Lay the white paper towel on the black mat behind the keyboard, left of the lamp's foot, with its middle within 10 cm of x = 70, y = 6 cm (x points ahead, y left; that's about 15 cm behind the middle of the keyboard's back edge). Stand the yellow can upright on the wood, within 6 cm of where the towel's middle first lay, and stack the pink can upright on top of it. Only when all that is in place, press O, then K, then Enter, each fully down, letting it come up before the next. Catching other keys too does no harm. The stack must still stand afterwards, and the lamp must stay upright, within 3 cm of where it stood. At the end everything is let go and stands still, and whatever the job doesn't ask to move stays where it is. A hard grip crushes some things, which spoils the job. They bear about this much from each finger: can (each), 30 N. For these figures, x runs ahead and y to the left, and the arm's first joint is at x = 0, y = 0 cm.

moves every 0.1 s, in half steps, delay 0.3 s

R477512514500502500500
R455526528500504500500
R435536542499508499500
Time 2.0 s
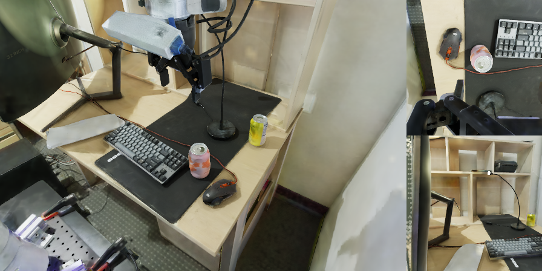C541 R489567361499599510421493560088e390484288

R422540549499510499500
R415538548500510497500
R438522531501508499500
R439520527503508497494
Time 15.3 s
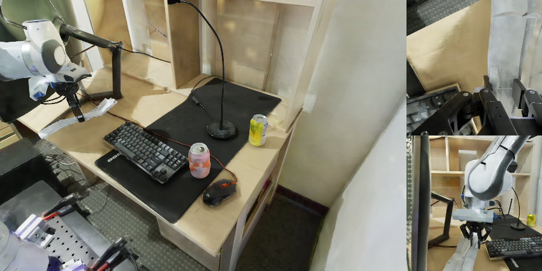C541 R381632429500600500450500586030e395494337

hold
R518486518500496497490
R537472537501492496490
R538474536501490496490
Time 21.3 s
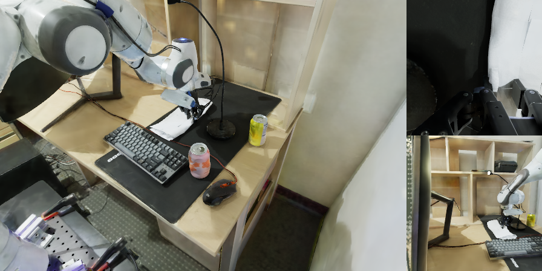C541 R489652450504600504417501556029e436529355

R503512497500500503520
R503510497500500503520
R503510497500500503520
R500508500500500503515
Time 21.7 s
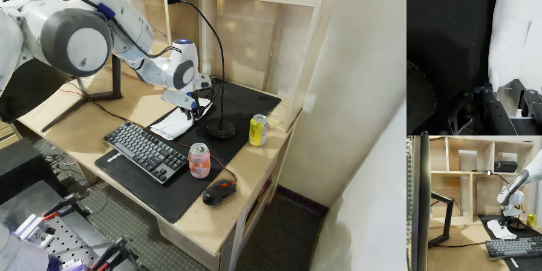C541 R489653450504600504417501556029e436530355

R497508503500500503506
R496506504
R497506503
R497504503
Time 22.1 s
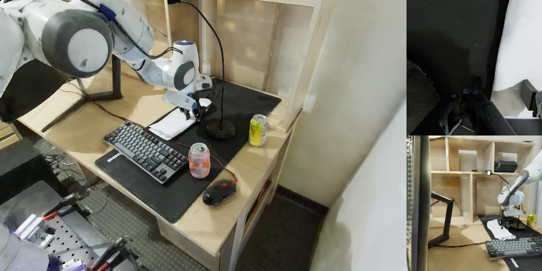C541 R490654449504600504418501557050e436530355

R496504501
R497502500
hold
hold
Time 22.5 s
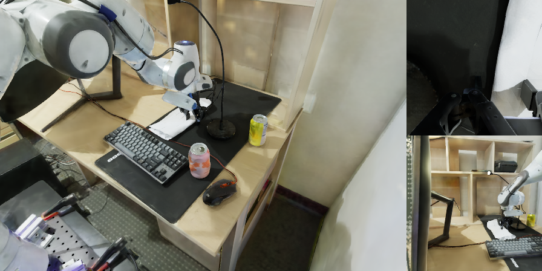C541 R490654450503600504417500556050e436531355

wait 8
R493472496
R492440491
R476404470500500500505
R462370445501502499505
R447354409501504496500
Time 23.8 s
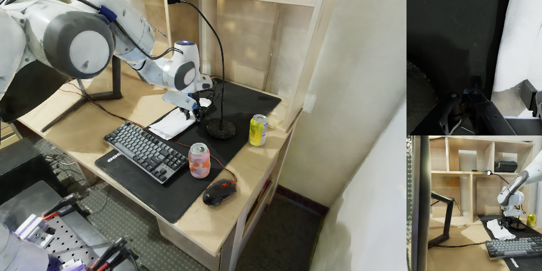C541 R489653450503600504417500556050e436529355

R454380408
R444386387501504496500
R462408380501506496500
R479418374503508494500
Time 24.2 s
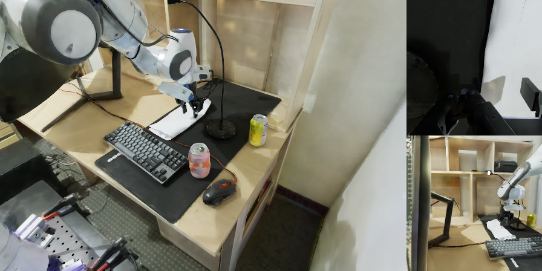C541 R485639447503600506418499557055e432520350

R495424373504508493500
R499440397506506494500
R515450404506504494500
R530458408506504494500
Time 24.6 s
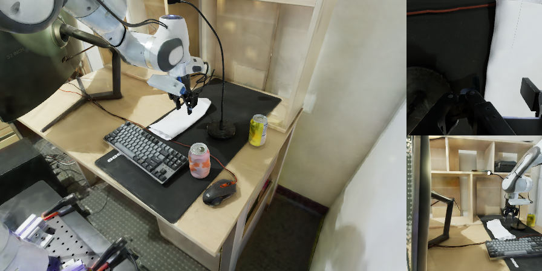C541 R482629435504600505419500559055e427507341

R547462405507504493500
R540466421506504494500
R548468421504504493500
R554470424506504492500
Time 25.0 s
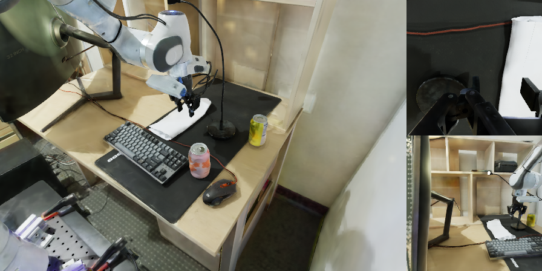C541 R487625424504600507420499560055e425501335

R564470423506504492500
R551472432504504493500
R558472439504504493500
R565472447506504492500
